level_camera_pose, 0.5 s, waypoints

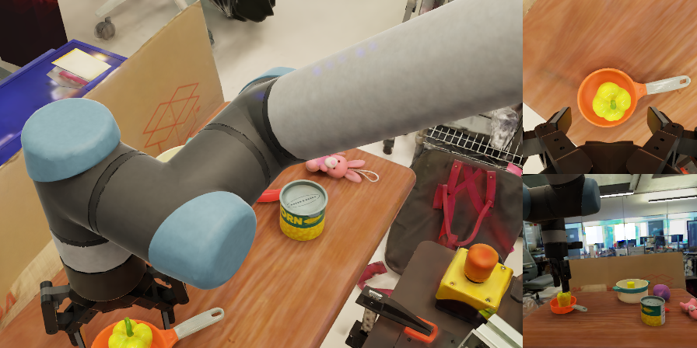R -151 647 393, 1 100 0, 97 -1 26, 85. Camera 730, 0 72 70, 100 0 0
R462662348501600500597499526085

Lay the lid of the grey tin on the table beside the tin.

R462656349500600500597500526085
